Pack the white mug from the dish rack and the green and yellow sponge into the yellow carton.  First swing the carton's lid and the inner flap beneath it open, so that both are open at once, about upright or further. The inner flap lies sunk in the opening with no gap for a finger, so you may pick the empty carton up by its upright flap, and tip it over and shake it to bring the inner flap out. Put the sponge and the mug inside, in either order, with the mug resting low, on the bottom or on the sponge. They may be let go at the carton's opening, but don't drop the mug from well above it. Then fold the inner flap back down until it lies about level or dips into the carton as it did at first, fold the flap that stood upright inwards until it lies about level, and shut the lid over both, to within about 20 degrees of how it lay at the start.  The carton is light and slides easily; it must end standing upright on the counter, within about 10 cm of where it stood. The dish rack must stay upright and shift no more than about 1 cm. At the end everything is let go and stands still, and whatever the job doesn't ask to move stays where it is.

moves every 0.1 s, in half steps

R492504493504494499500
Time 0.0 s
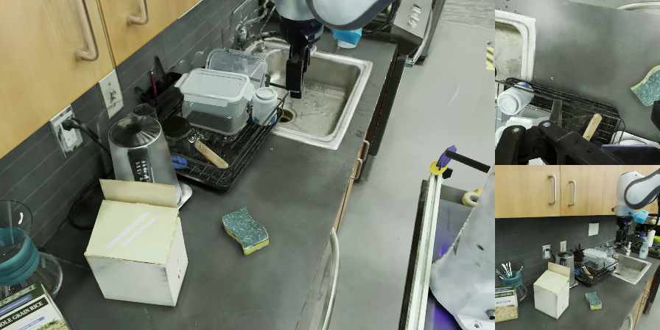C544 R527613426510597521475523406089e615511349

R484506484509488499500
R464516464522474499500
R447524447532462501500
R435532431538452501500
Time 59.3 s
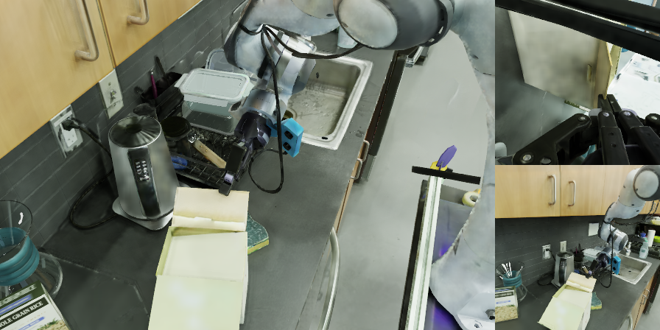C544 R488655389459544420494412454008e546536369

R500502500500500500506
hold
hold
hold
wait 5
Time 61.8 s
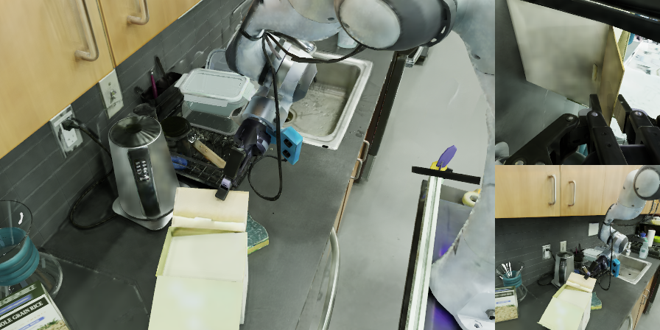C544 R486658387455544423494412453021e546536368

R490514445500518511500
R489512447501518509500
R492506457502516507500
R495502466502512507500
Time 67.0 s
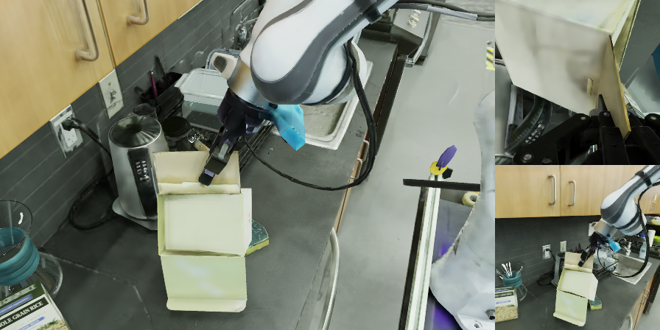C544 R481630375455588483490476403003e603511362

R519422483563506503497
R521424488565506502497
R520424492567506502497
R527426503568508501497
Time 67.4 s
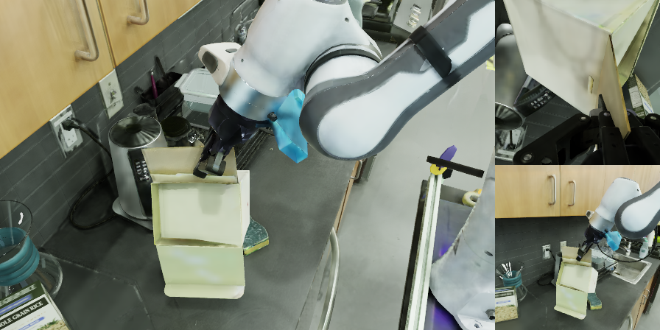C544 R480620371456589512492510401003e609510348

R533428514569510497497
R548434538571514491497
R554434557574518490497
R559436574575520491497
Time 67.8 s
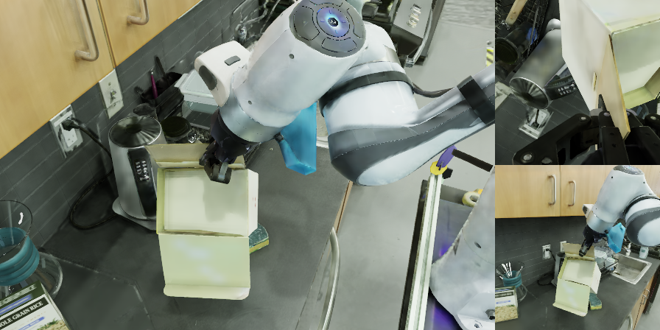C544 R484614372461582541492542409003e614513331

R562438583575520491497
R563440586576522489497
R565440587576522489497
R564438584578522489497
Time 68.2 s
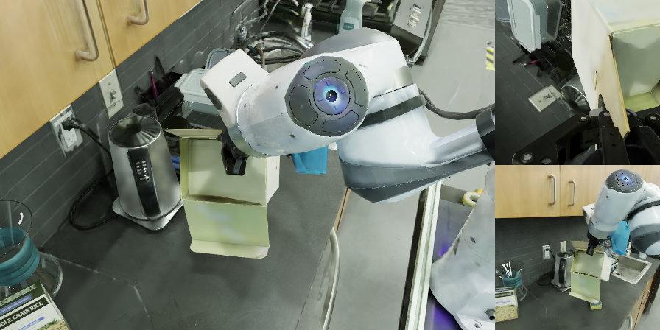C544 R491609382472566570492571430003e615519317

R562438581577520491497
R561438581577518491497
R562438581578518489497
R563440580577518491497
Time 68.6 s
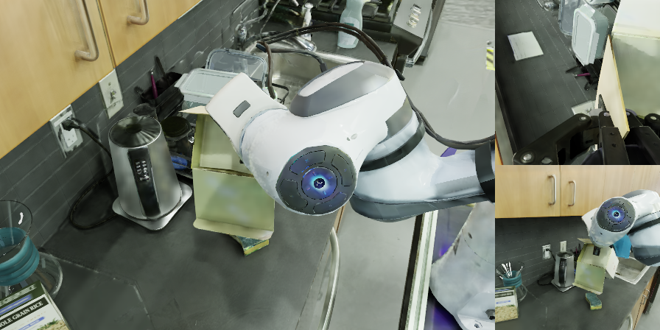C544 R498604392481540590494591458003e613526304

R564444576575518491497
R556450562562516492497
R548456551551512495497
R536462536536508500497
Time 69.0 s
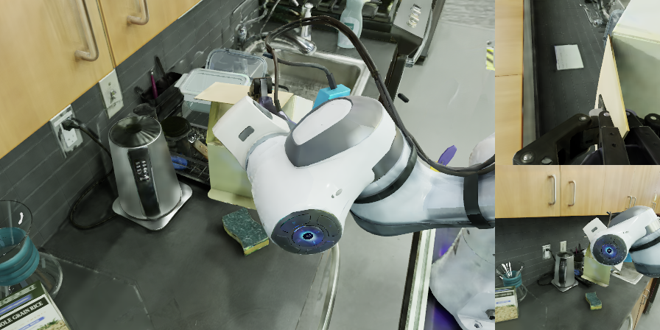C544 R503600399487517598499598483003e609533295

R527470525525506502497
R523474519518506504497e503530473
R520478516513506505497
R518482515511504504497
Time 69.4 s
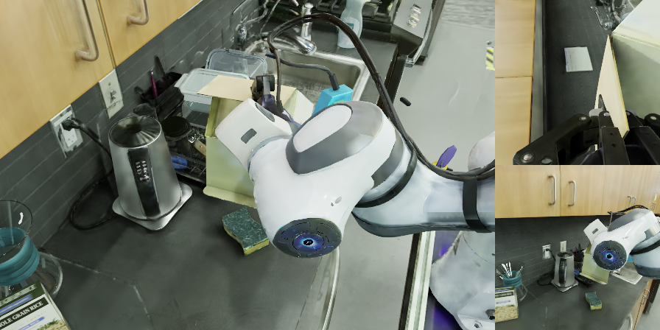C544 R504598400488512598499599487003e609536292

R517484512511504504497
R515486512509504503497
R512490508508502503497
R507494505
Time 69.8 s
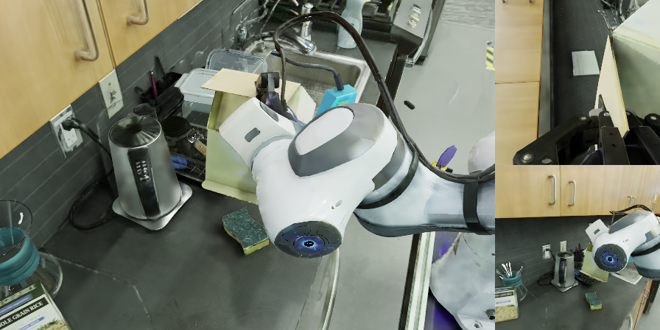C544 R506596402489508599497600491003e609537291

R504498501
hold
hold
R496504499
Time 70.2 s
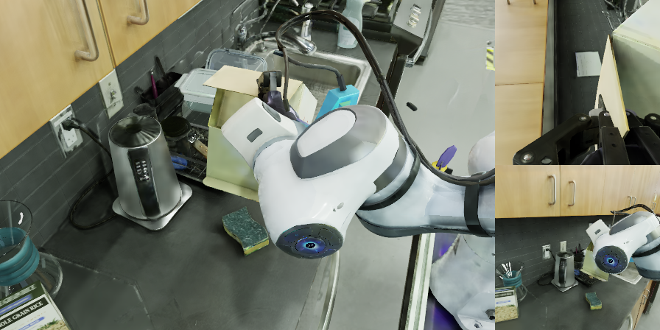C544 R506596402489507599497600493003e609539290

R496504499
R496504499
R496504499
R496504499
R496504499
R496504499
R498504499
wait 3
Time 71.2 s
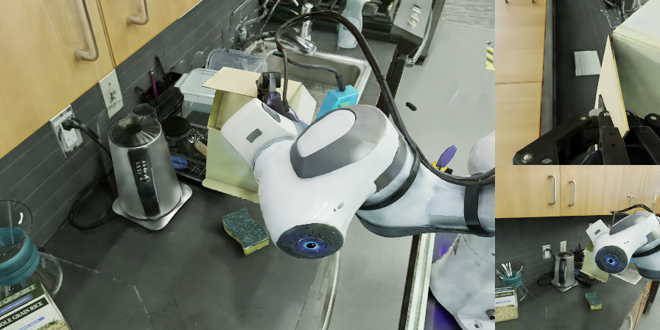C544 R506596402489507599497600492003e609538290

hold
hold
hold
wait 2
Re497478520
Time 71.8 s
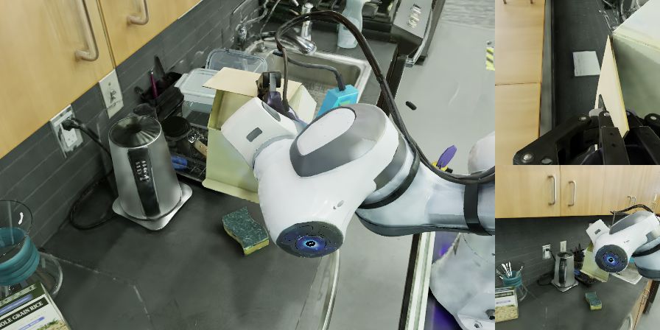C544 R506596402489508599497600492003e609537291

Re496456541
Re493438561
Re492426578
R501504498e486422588
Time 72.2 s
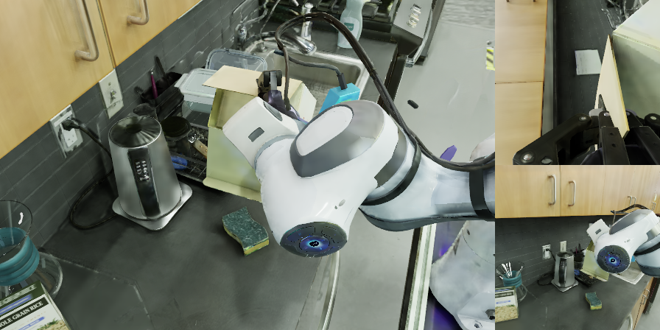C544 R506596402488507599497600493003e609531297

R499506497e484426592
R496506499e482432593
R496504499e482438593
Re484446592
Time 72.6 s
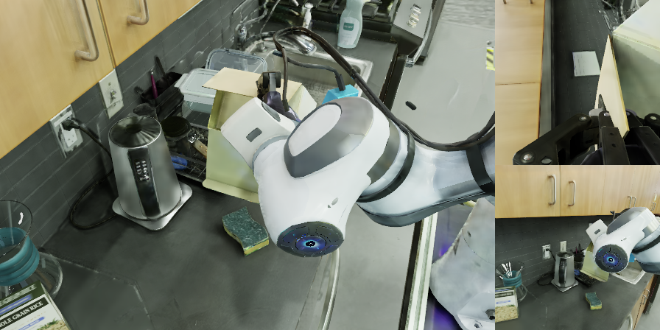C544 R506597402489508599497600491003e607521311

Re487452591
Re488458589
Re488464589
R500496500e485468590
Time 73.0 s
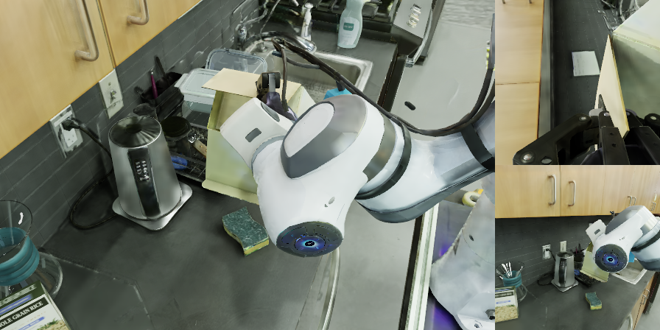C544 R506597402489508599497600491003e605515324

Re485472590
hold
hold
hold
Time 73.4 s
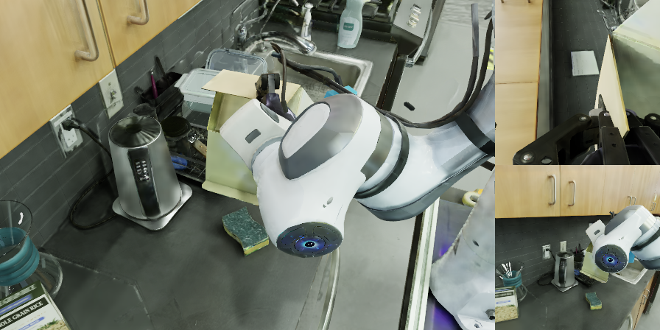C544 R506597402489509599497600491003e603512334

R502492501
R502490501
R502492501
R502494501
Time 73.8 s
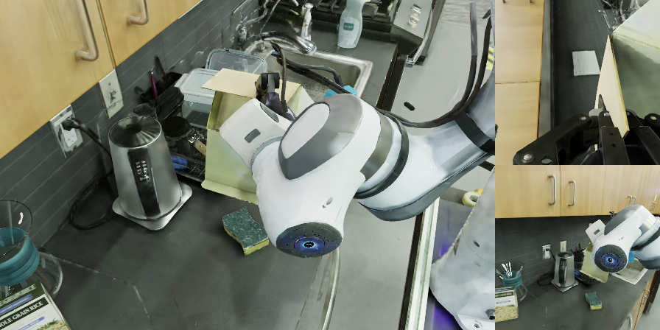C544 R506597402489508599497600491003e603512334

R502496501
R502498501
hold
hold
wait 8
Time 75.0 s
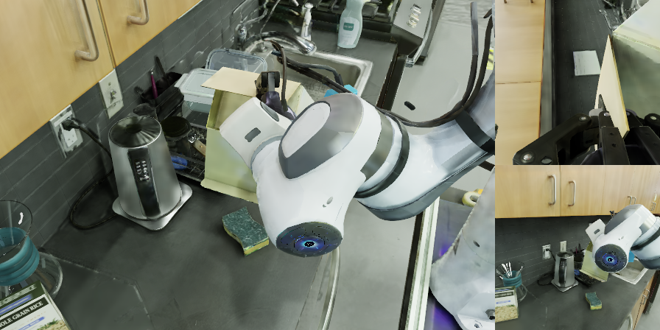C544 R506596402489508599496600492003e603512334

R452544371458500517497
R401588238416500534497
R457546387464500513497
R534484597529500483497
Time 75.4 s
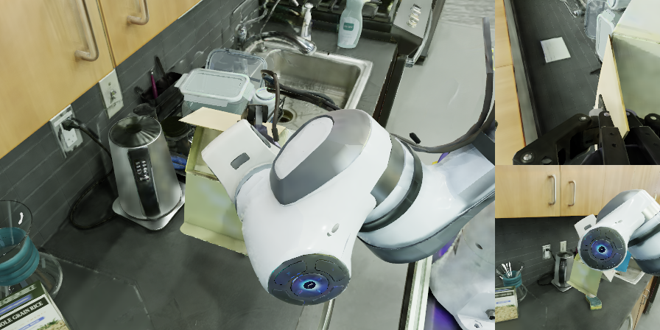C544 R499600382485523596487596475003e604512335

R619452811540508478497
R666446913519508483497
R587474669506504489497
R490494395508500490497e491504484
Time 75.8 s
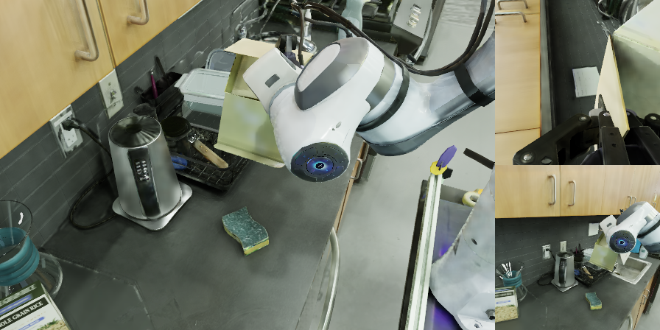C544 R514595425493511599493599489003e608512333

R386550167467492510497
R336602064422492530497e412490545
R426560308463498508497
R528498590528506480497
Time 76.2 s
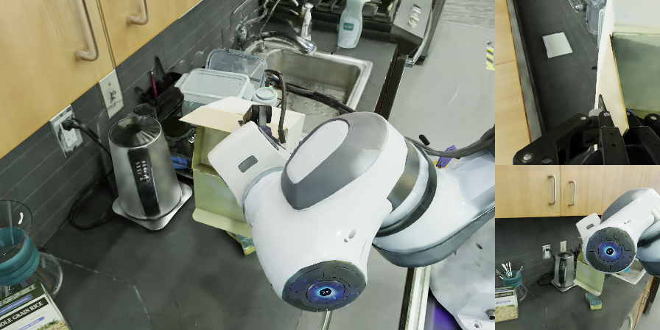C544 R499599380482522596486596475003e607512332

R616464827536514475497
R664454925517512481496
R585482674505506487497e555514464
R491498399508500490497e488502492
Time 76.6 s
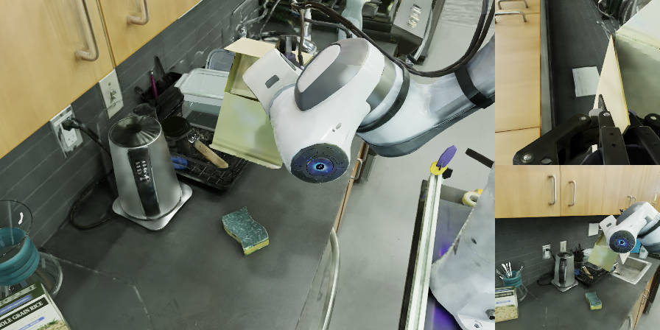C544 R514595425493511599493599489003e608512332

R387550172467492510497
R335600066422492530497e415490548
R425558310465498509497
R528496590528506480497
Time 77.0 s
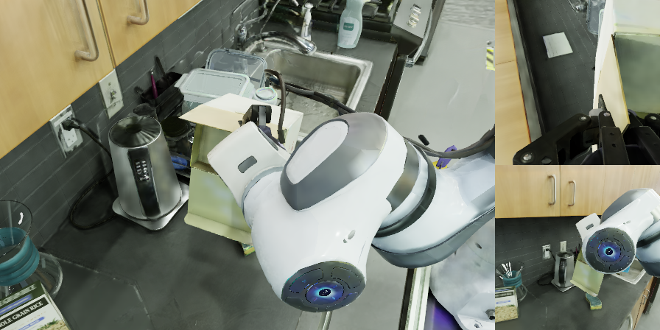C544 R499599380482522596486596475003e607513331

R616464827536514475497
R665454923517512481497
R584482672504506489497e556514462
R489498399507500492497e489502490
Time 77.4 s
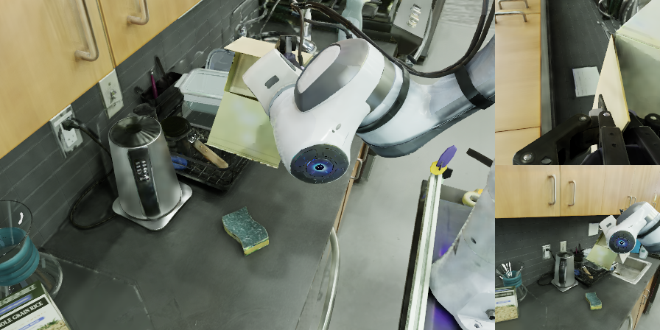C544 R514595425493511599493599489003e607512332

R387550172466492511497
R335600066422492530497e419490550
R426558308463496508497
R528496588526506480497
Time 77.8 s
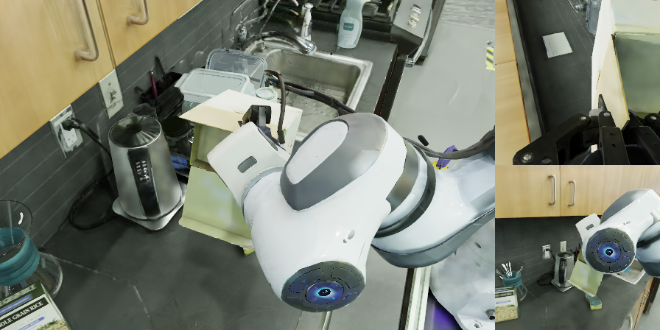C544 R499599380482522596486596475003e607513330

R618462828536514475497
R665452923517512481497
R584480672505506487497e552512467
R488498400507500492497
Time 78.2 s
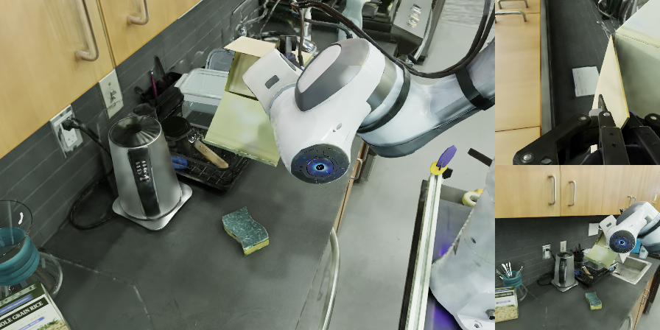C544 R514595425493511599494599489003e608513331

R386550174466492511497
R334600068422492530497e418488552
R426558306465498509497
R528498584528506480497
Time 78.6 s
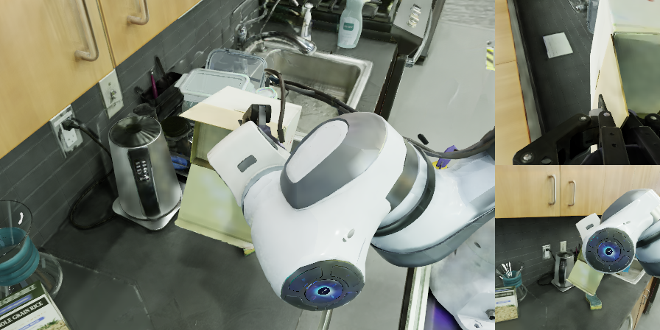C544 R499599380482522596487596476003e607513330

R616464825536514475497
R663454922517512483497
R583482674504506489497e552514465
R490498403506500494497e490502492
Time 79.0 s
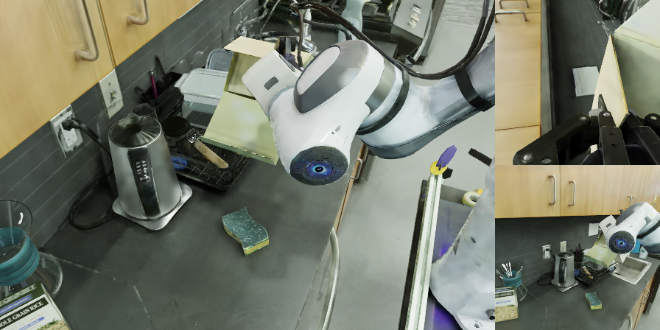C544 R514595424493510599494599489003e607513331

R387550176466492511497
R336600069422492530497e423488551
R427558311463496508497
R529496591526506480497
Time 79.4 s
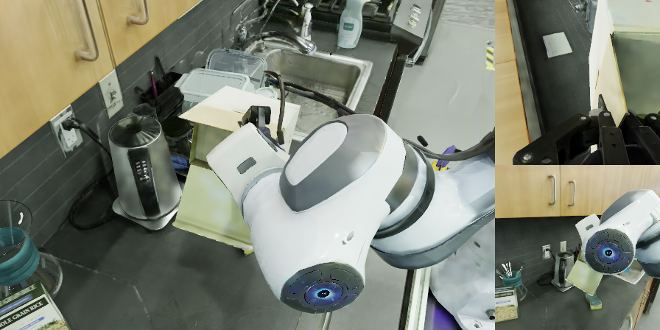C544 R499599380482522596487596475003e607513330

R618460828536514475497
R665450923517512483497
R584478672504506489497e552514467
R490498403507500492497e491502495
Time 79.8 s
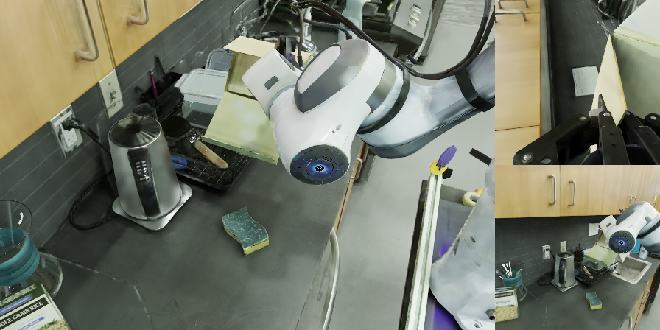C544 R514595424493511599494599489003e607513330

R387550176466492511497
R336600069422492530497e421488555
R426558306465496509497
R528496584528506480497
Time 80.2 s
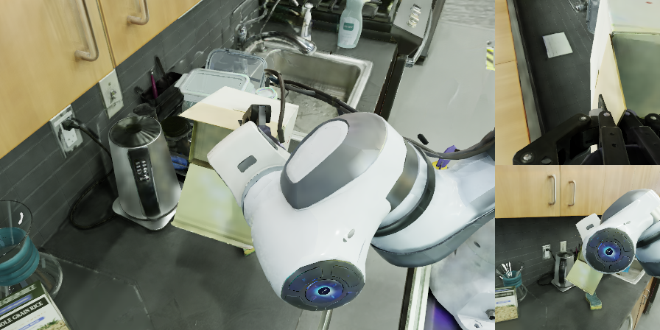C544 R499599381482522596487596475003e607513329

R617462823536514475497
R663454920517512483497
R583482674504506489497e551514465
R489498405506500494497e490502492
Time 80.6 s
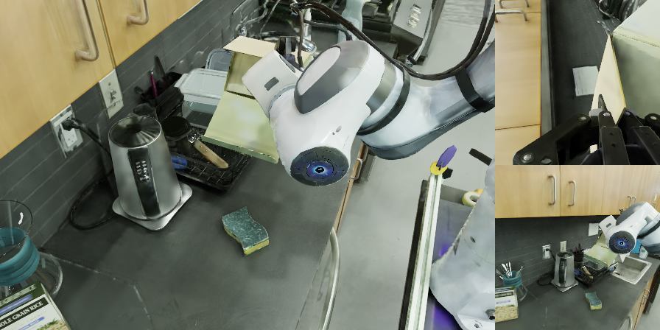C544 R514595424493510599494599489003e607513330

R440506309508492494497
R441510331506492494497e475498506
R469514419
R488516485494506494497
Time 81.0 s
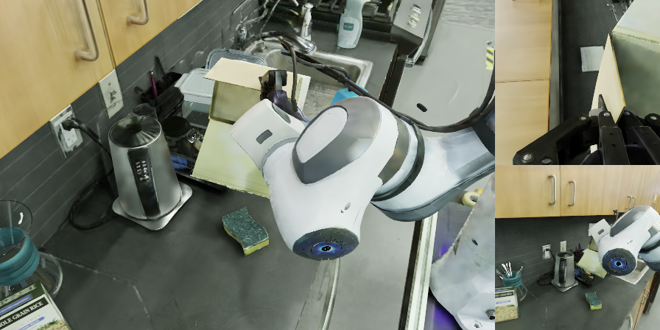C544 R507594401486504599495600495003e608514327

R494516506493508495497
R494512506493508495497
R494510504493506495497
R496508501495506496497
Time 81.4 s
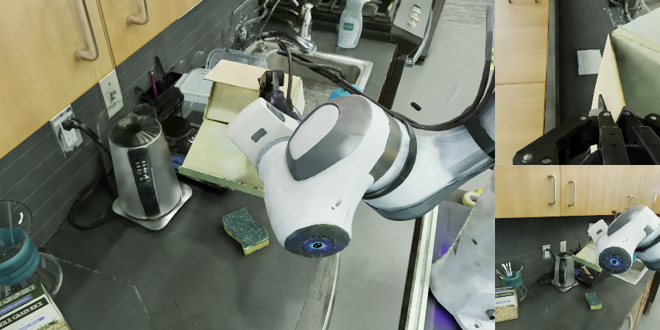C544 R507595402488506599496600493003e606513329

R496506499
R499504497
hold
hold
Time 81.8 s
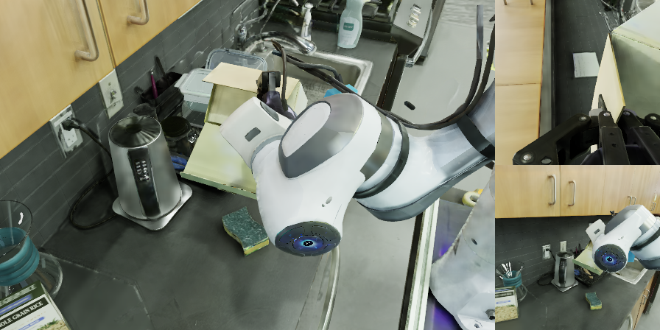C544 R506596402490508599497600492003e604513331

R501496498
R503496499
R502496501
R502496501
R502496501
R502496501
R502496501
R502496501
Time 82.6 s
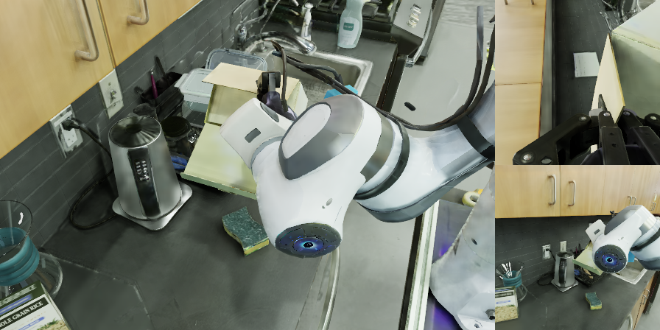C544 R506596402490508599497600492003e604513330

hold
hold
hold
hold
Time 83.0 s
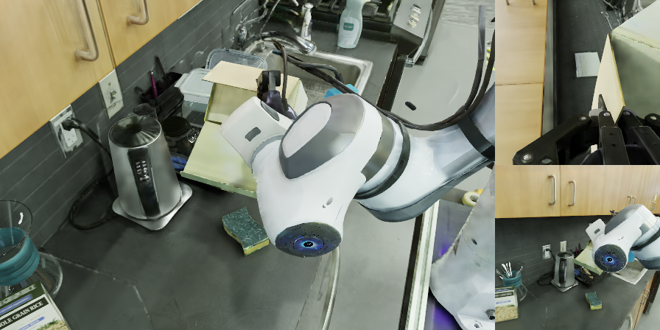C544 R506595402490507599497600493003e604513330

hold
hold
R451550368456498516497
R398594237411498535497
R449546387462494516497
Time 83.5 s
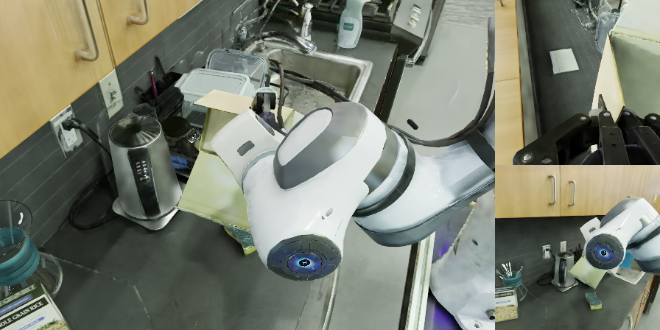C544 R501602384488525596489596474003e605513330

R526480600532496488497
R613448818542504483497
R660442917521506488497
R579472672508502494497e556514467
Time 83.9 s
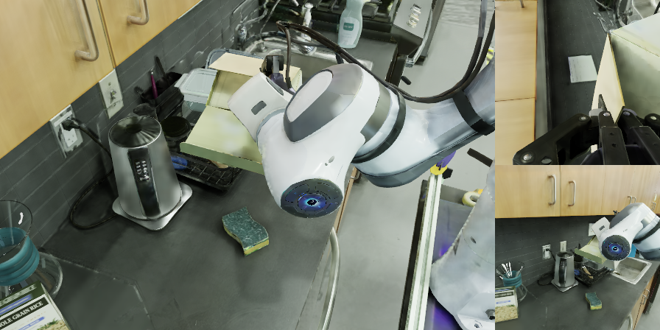C544 R511596419492512599495599487003e606513330

R486494406510498497497e495502496
R386548180467490516497
R334596070424490535497e433486559
R421552303466494511497
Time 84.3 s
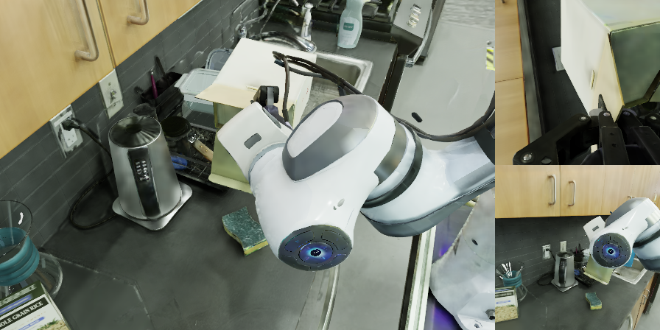C544 R501601385485524596488596475003e608514327

R522492582529502483497
R612458826539510480497
R657452927518508485497
R580480677506504494497e546510478
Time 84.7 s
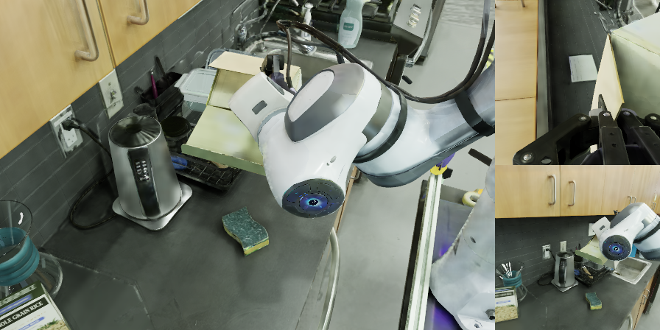C544 R511596419491512599495599488003e606513328

R486498406510498497497e492498504
R386548180469490517497
R334594070424490535497e432484561
R421552304466494513497
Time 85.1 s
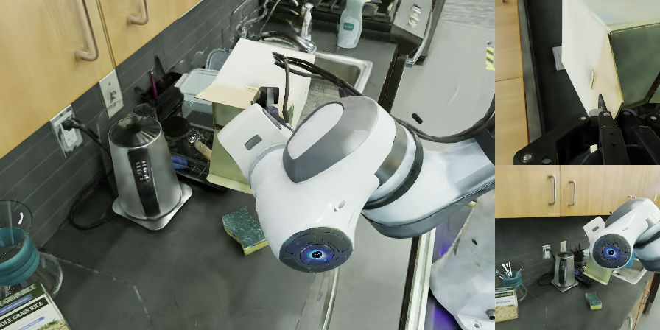C544 R501601385485524596488596475003e608514327

R523490585529502485497
R611458828539510480497
R657452927518510485497
R578480676506504494497e544510477
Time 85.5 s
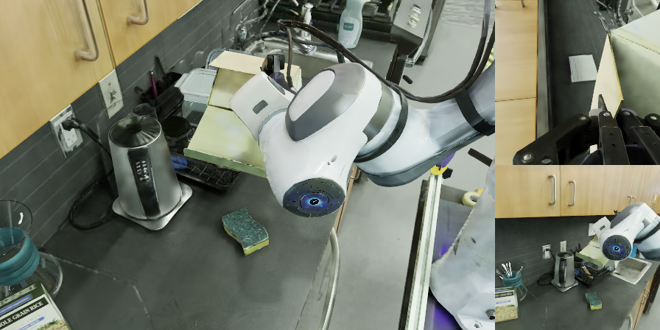C544 R511596420491512599495599487003e607513329

R485498405510498497497e491500501
R384548179469490515497
R334594070424490535497e433484559
R421552303466494511497
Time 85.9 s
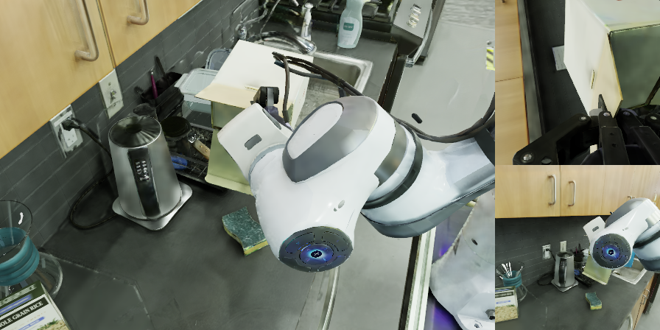C544 R501601385485524596488596475003e608514327

R524490583529502483497
R611458828539510480497
R657452927518510485497
R578480676505504493497e545510475
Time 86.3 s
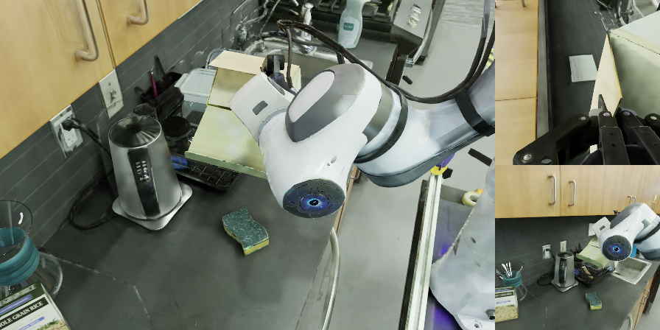C544 R511596419491512599495599488003e607513328

R486498406508498496497e491500501
R384548179469490517497
R334594070424490535497e433484559
R423550310467494514497
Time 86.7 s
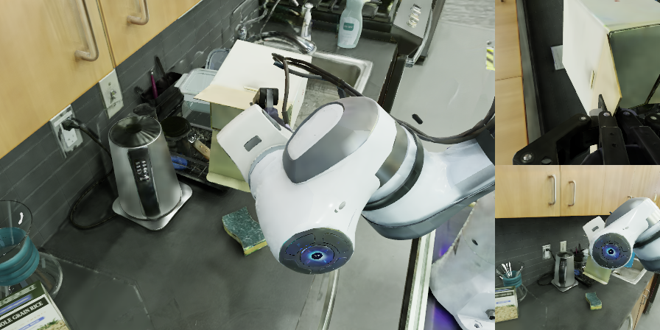C544 R501601384484524596488596474003e608514327

R525488592531502483497
R613456830539510480497
R659450927520510486497
R580480677506504494497e542510477
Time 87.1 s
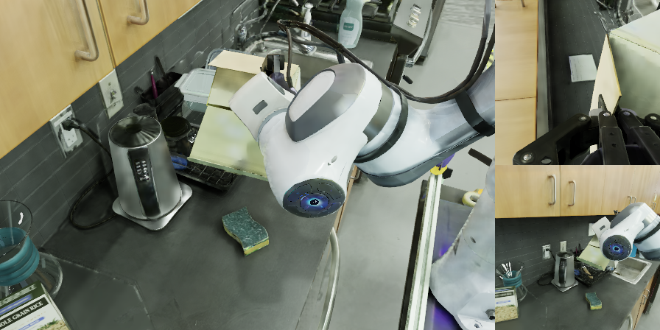C544 R511596419491512599495599488003e607513328

R486498408510498497497
R386550180467490516497
R334594070424490535497e433484559
R419552302466494513497
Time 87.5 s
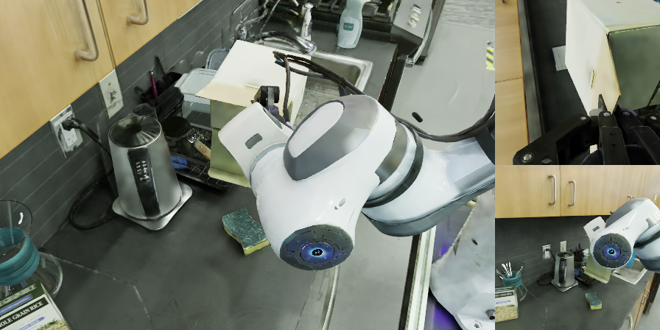C544 R502601385485524596488596475003e608514326

R521490579529502485497
R610458825539510480497
R657450927518510485497
R580480677506504494497e542510477
